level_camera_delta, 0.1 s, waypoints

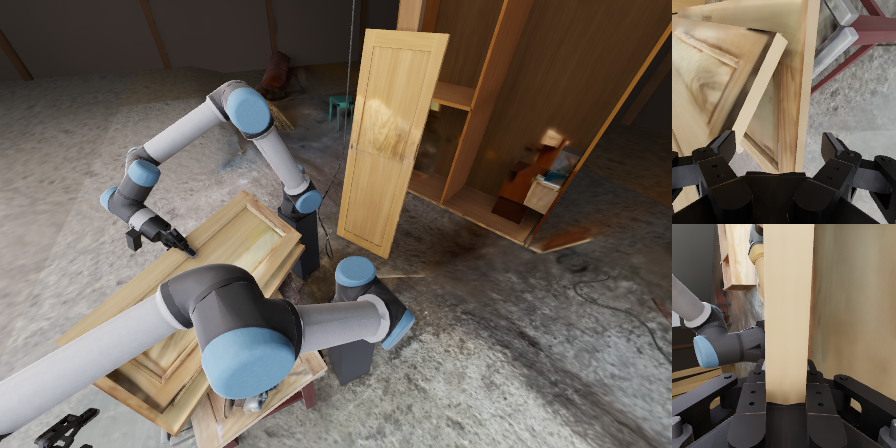R -465 636 576, 78 52 -35, -48 85 21, 20. L -519 696 133, 6 62 78, -24 77 -59, 76. Camera 842, 0 66 75, 100 0 0

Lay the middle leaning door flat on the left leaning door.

R500508500500500499519 L499500500500500500501
